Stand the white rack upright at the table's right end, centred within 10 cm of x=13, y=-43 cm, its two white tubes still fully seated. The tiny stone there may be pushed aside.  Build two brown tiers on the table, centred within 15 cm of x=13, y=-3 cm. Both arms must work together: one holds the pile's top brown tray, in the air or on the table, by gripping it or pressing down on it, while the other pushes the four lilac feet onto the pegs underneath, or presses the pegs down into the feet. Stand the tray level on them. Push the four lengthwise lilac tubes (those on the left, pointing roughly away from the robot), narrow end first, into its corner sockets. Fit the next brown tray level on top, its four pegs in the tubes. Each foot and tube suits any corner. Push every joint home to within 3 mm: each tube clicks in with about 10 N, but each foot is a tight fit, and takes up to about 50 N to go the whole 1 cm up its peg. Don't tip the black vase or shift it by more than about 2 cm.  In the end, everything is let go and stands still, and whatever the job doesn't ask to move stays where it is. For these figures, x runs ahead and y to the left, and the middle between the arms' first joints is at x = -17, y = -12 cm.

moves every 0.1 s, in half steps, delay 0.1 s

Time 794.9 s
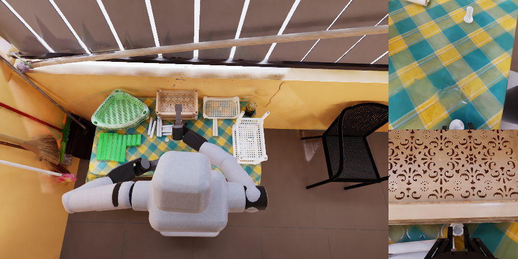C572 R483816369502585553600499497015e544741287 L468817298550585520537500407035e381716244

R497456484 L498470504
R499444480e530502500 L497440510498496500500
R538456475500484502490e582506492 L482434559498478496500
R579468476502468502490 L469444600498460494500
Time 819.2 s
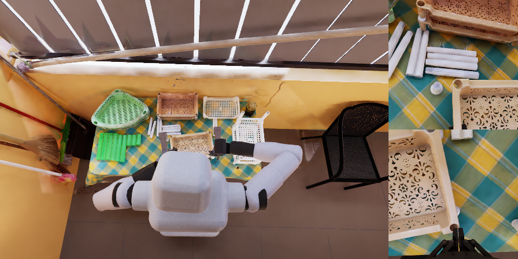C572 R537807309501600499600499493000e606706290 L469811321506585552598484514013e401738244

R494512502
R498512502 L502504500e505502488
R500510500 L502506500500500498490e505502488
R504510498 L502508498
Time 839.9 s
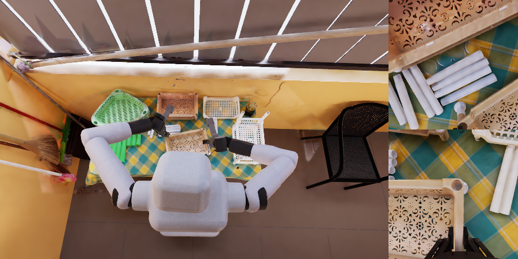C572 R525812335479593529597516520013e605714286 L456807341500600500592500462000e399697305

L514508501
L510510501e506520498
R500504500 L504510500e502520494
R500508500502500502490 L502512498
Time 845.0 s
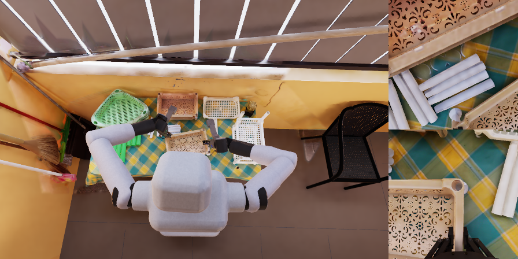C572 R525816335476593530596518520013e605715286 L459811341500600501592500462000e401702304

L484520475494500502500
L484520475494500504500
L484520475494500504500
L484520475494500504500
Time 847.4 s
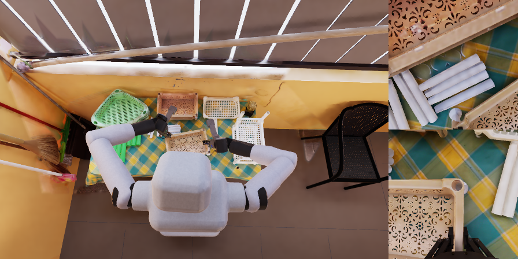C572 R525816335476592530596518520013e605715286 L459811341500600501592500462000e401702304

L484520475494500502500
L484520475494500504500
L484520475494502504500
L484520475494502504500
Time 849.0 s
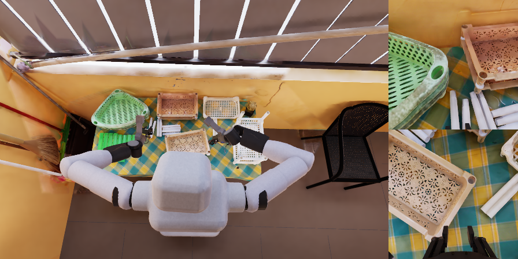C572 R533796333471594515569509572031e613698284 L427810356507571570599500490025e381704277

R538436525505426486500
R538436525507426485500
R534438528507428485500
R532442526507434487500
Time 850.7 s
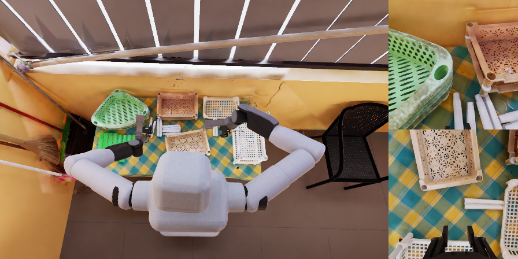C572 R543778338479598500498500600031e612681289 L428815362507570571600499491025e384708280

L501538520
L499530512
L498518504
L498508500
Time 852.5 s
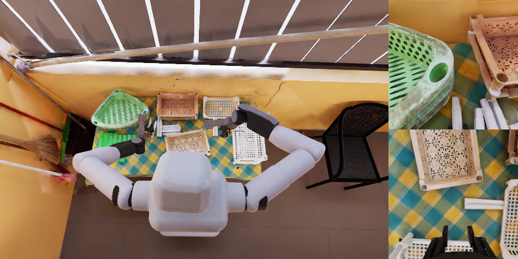C572 R543778338479598500498500600031e612681289 L428820364506570571600500492016e387711282

L495434452504534524490
L498406468507562542490
L495396480509566547490
L499398480509566547490e459430435
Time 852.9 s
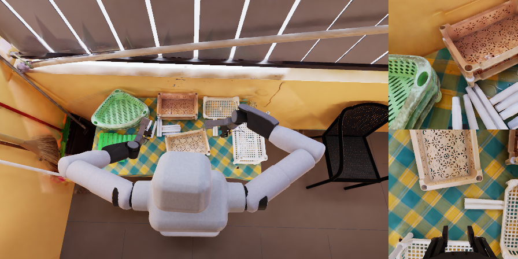C572 R543778338479598500498500600031e612681289 L428806355513570570589522461016e379701276

L526426478513568545490e474458450
L549452478519566541490
L570472471519568539490
L572478471519570541490
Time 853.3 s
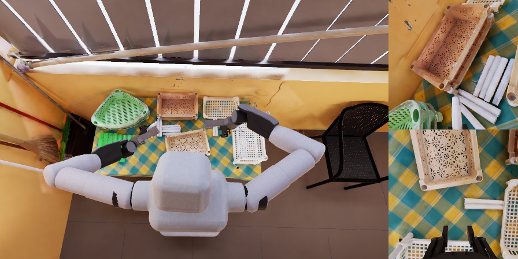C572 R543778338479598500498500600031e612681289 L436793351526568568546553429016e375692268

L572480473519570541490
L572478475519568541490
L578480474521570541490
L582480474523570536490e505508512
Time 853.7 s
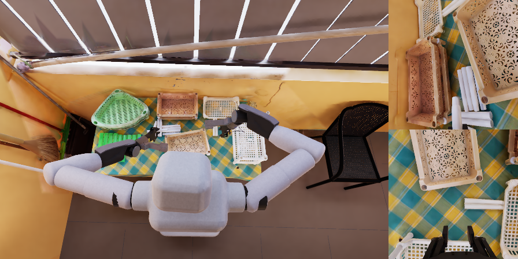C572 R543778338479598500498500600031e612681289 L451789345539569561486570429016e375691270

L586486472528570532490e507516516
L594492467532570528490
L597498461532572526490
L600494463532574526490
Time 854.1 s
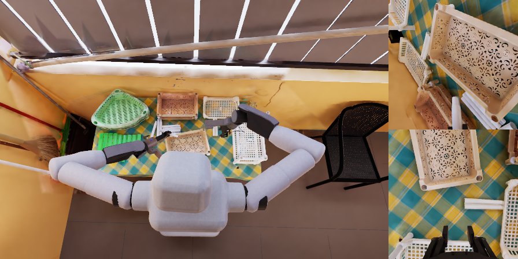C572 R543778338479598500498500600031e612681289 L470786338552568552439572467016e377693275

L596496465532572528490
L596496467534572528490e534518556
L596496467536572525490e540518559
L594496469536572523490
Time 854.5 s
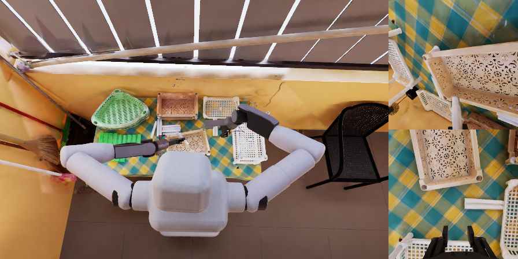C572 R543778338479598500498500600031e612681289 L491786330563568537423559524016e384695287

L594500469538572521490
L594502473541572517490
L594508469541574513490e571512565
L594508469541574511490e579512561
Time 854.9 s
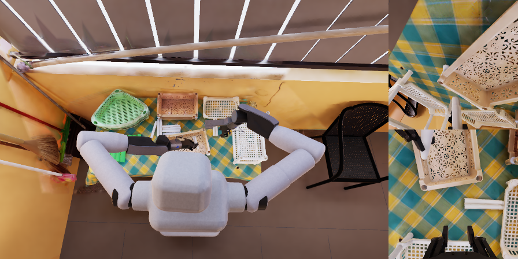C572 R543778338479598500498500600031e612681289 L513786321570570518449530581016e399697303

L590508471539568509490
L586506472539566509490
L551522486529544506490
L520534499518522503490
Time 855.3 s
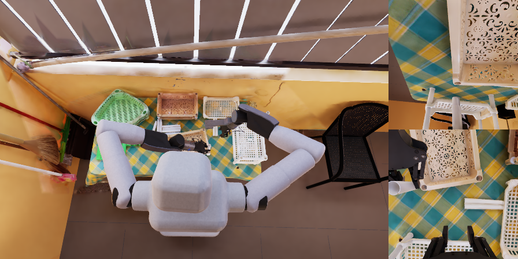C572 R543778338479598500498500600031e612681289 L530788315571570505489504599016e413698313

L498530502508508503490
L498512500
L498502504
L498502504
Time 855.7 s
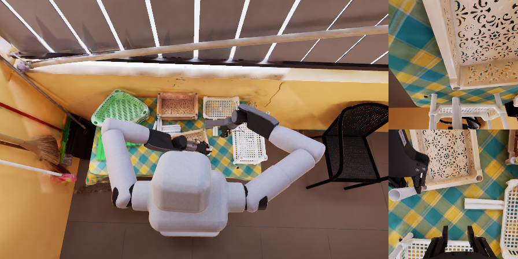C572 R543778338479598500498500600031e612681289 L529791315571571505493501600016e417698315

L498502504
L498502504
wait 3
L500512502
L500522502
L498524498
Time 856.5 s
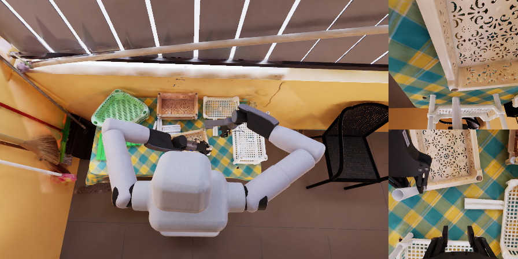C572 R543778338479598500498500600031e612681289 L529793316571571505493500600016e417699315

L500518498
L500514498
L500514498
L498516498
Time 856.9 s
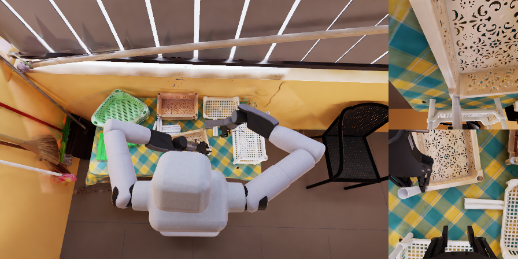C572 R543778338479598500498500600031e612681289 L529796316570571505493500600016e418701315

L496516498
L494516498
L492520499
L492516499
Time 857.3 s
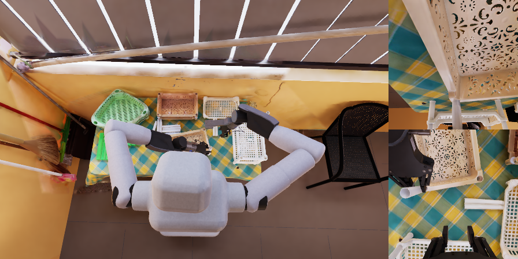C572 R543778338479598500498500600031e612681289 L530798316571570505493500600016e418702314

L492510499
L492510497
L492510497
L492508497
L492508499
L492510499
L492510497
L496504498498498502514
L498500498498498502511
L500496498500500502508
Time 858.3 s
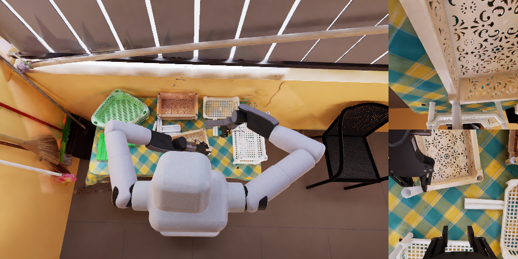C572 R543778338479598500498500600031e612681289 L529799316570571505492500600025e418702314

L506490500
L486470497
L464450497
L438448508486476495500
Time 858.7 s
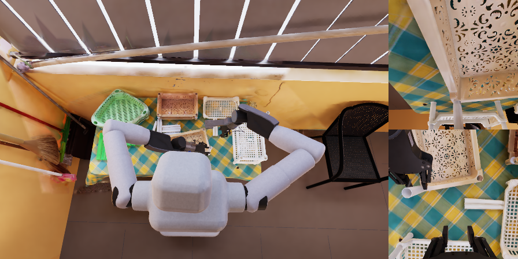C572 R543778338479598500498500600031e612681289 L525795316570571505493500600026e413700312

L427452515471452490500
L425464521463436487500
L432474525457428485500
L432480525453424485500
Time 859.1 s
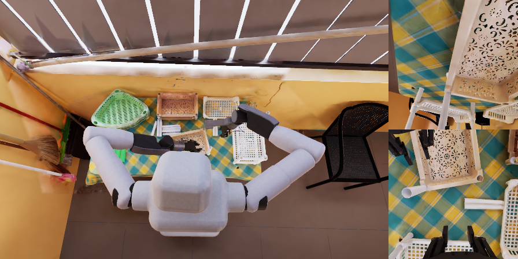C572 R543778338479598500498500600031e612681289 L512788320571569516458523588026e398697303

L432480525455424485500e432514419
L430482525457424483500e440514418
L430486525455424481500
L430496527458426475500
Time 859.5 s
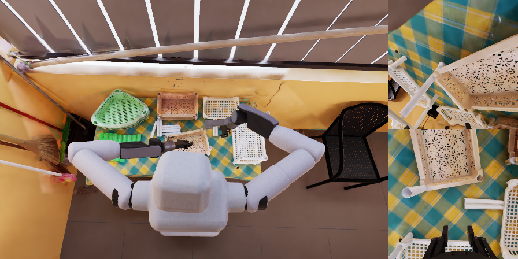C572 R543778338479598500498500600031e612681289 L496786325565569531425553539026e385699288

L432504529466426468500
L427514523466426466500
L425516523463426465500
L424518526466426466500e482510445
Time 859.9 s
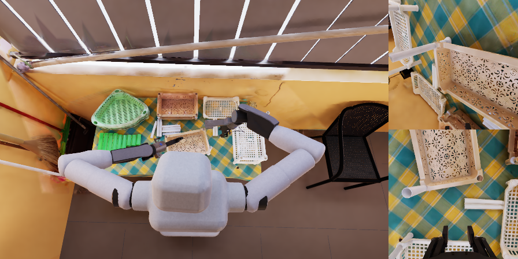C572 R543778338479598500498500600031e612681289 L482787331560565546436574480026e379699276

L424518528466426468500e486510451
L424520526464426467500
L424518528466426466500
L424516528466426466500
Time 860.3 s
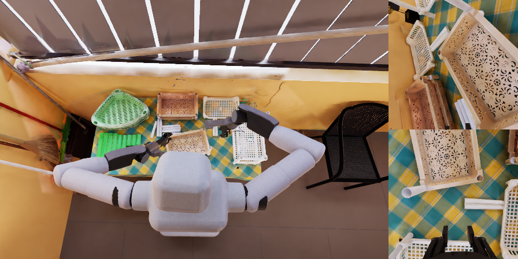C572 R543778338479598500498500600031e612681289 L464791338545566560488571430026e376701267

L428516527467426466500
L432524529473428462500
L438534527479428457500
L438544525483428453500e508536477
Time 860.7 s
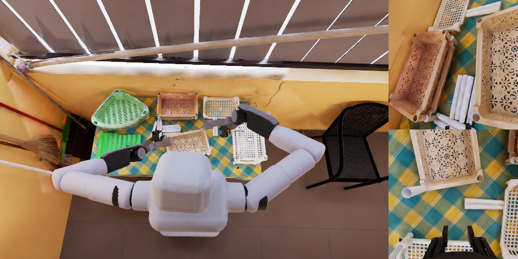C572 R543778338479598500498500600031e612681289 L452795343532569565540552425026e376702264

L443546522485428453500e510540477
L437550519483426453500
L443546520483428453500
L447538520487438459500
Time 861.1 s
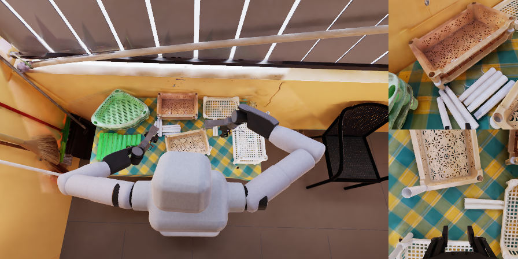C572 R543778338479598500498500600031e612681289 L437806347517570570591515462026e378709261

L457530519490448467500
L475518512495470482500
L497502508500492496500e505512490
Le501508490
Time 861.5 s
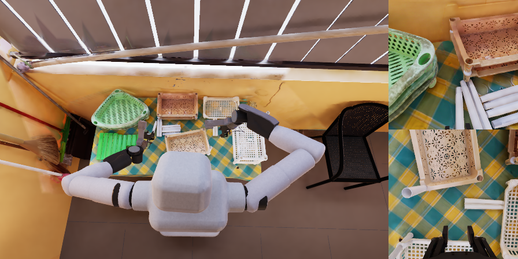C572 R543778338479598500498500600031e612681289 L432811349511571570599500484026e380713260

hold
L502496502
L502496502
L502496502
L502496502
hold
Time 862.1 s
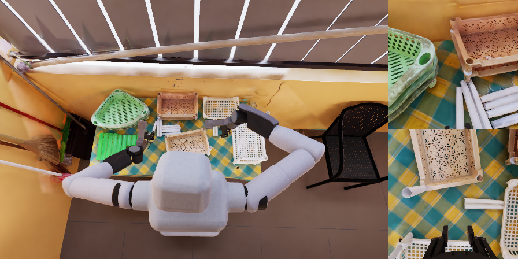C572 R543778338479598500498500600031e612681289 L432810350511571570599500484026e380714259

hold
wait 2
L505516518500504500500
L511530535500508500500
L507538542502506500500
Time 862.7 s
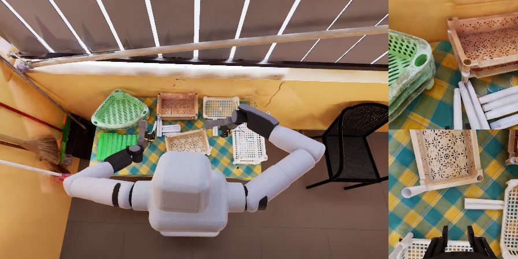C572 R543778338479598500498500600031e612681289 L434813353514571569598499481026e382716261

L505542538500504500500
L502538524
L499528518
L499516508
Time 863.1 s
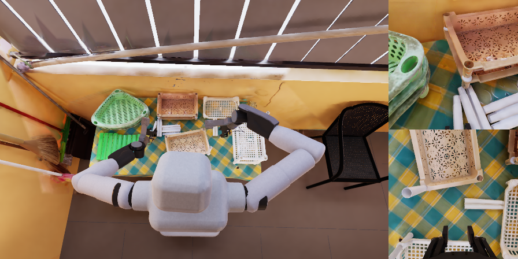C572 R543778338479598500498500600031e612681289 L435820358516571569598499479026e386721264

L498506504
hold
hold
L498500502502500502474
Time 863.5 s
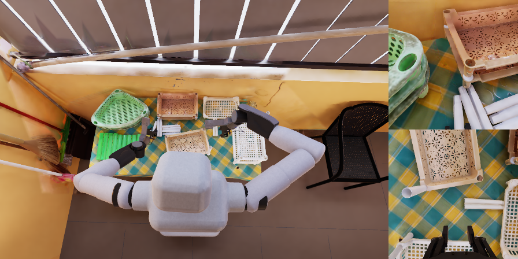C572 R543778338479598500498500600031e612681289 L435821358515571569598499479026e386722264

L498500502502500502474
L500502500500500500485
L500500500500500500485
L498500500500500500485
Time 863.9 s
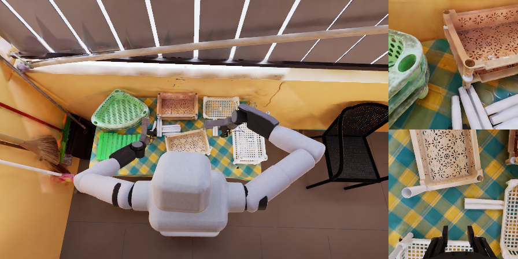C572 R543778338479598500498500600031e612681289 L435821358515570569598499479016e386721264

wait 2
L495484480502508506490
L491468461503516512490
L493428454506538530490
L497396460511558545490
L504386474515566547490
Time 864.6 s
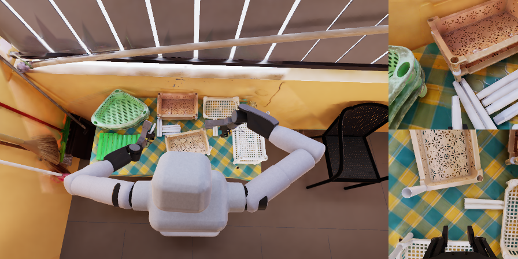C572 R543778338479598500498500600031e612681289 L433811351518571569590517460016e380713261

L512398477515566545490
L535430489519564545490
L558458500521564545490
L574474501521566541490
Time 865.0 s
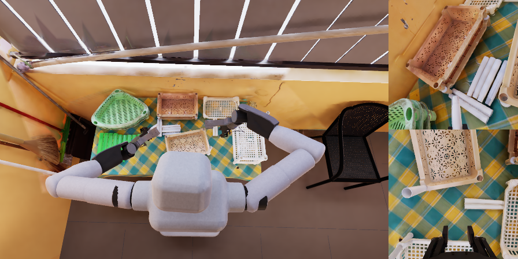C572 R543778338479598500498500600031e612681289 L437794348526570567549550429016e374699259

L579474506521566541490e507518510
L577474507521564541490e509522513
L577472507521564539490
L581478508525566538490
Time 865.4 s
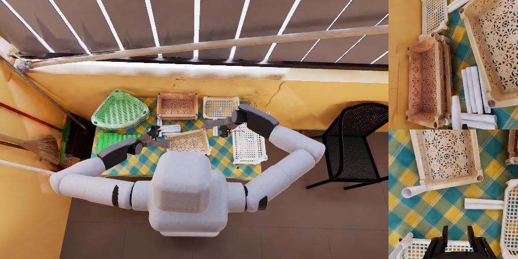C572 R543778338479598500498500600031e612681289 L452790349536570562491568427016e376702263

L589478510529566536490
L593488507531566534490
L593490511533568534490
L593494509531568534490
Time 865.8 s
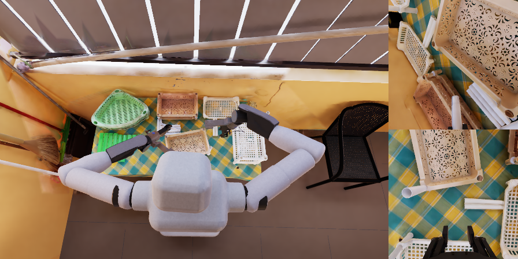C572 R543778338479598500498500600031e612681289 L473787350548569555437570467016e380707272

L593492511532566532490e536534550
L593492511532566532490e542534553
L593492511532566532490
L593494513536568529490
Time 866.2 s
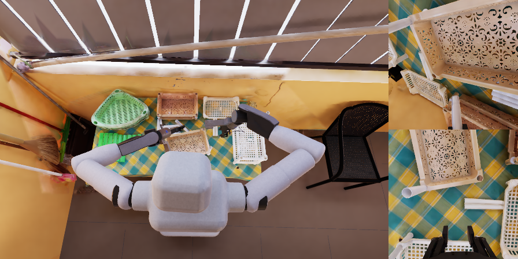C572 R543778338479598500498500600031e612681289 L489786351555570546418555513016e387712282

L595498511538568527490
L593502511538566525490
L593502509540568523490
L587504510538564521490e569498561
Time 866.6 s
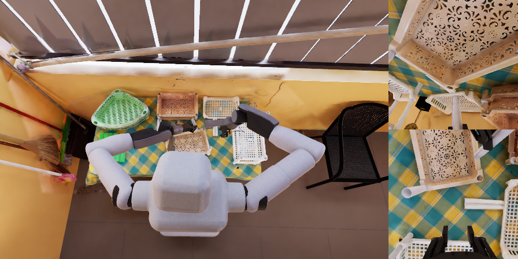C572 R543778338479598500498500600031e612681289 L511787353562570535434523571016e400713297

L583506508536562522490e572492557
L553518506525540514490
L520530505515520507490
L502524500506508504490
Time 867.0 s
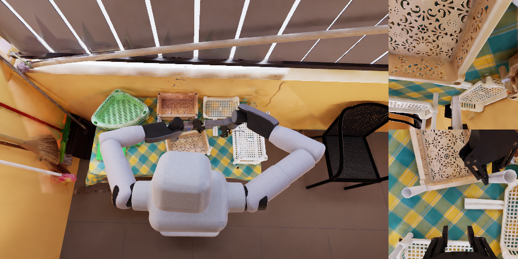C572 R543778338479598500498500600031e612681289 L522789354565571529457503590016e410712306

L502508500
hold
hold
hold
